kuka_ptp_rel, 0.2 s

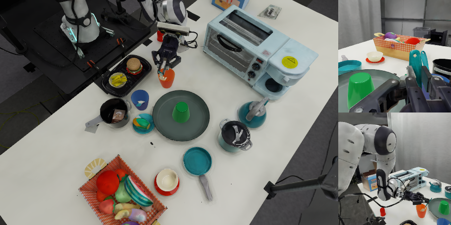R joints 10 35 21 -126 -93 80 -21, 537 7 155, 44 -90 -4, -90 -44 2, 17. Camera 926 -401 880, -29 35 -89, 76 66 1

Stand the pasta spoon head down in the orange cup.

PTP_REL {A1 0.16, A2 0.92, A3 -0.22, A4 0.40, A5 -0.19, A6 -0.09, A7 0.46}
GRIP(0.3)
